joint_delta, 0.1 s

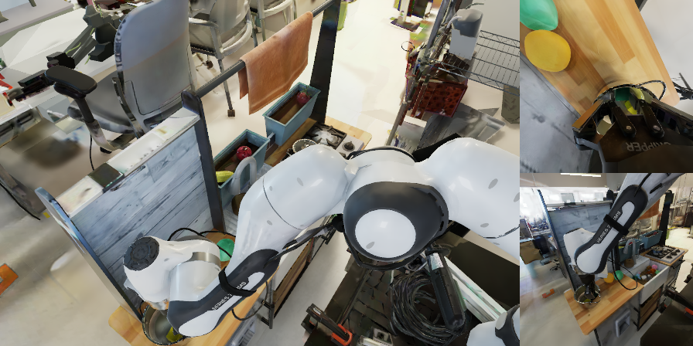R joints 10 72 22 -72 -34 136 -14, 622 316 32, -3 -4 -100, -85 52 1, 37. Camera 272 441 933, 41 -53 -74, -79 -61 0

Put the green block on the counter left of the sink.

R499500500499500500500497
